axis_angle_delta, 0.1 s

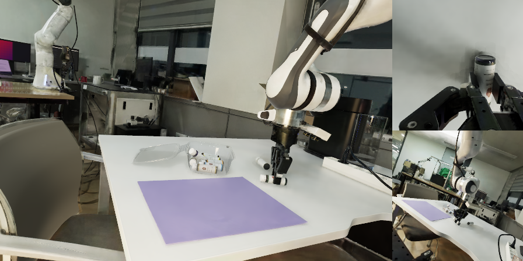R 610 -70 18, -1 0 -100, -95 32 0, 24. Camera -11 384 275, 94 -28 -19, -25 -96 13

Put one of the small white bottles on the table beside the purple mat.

position: 0.4 -0.1 -0.2; rotation: 0.01 -0.07 1.00 1.2; gripper: 0.0
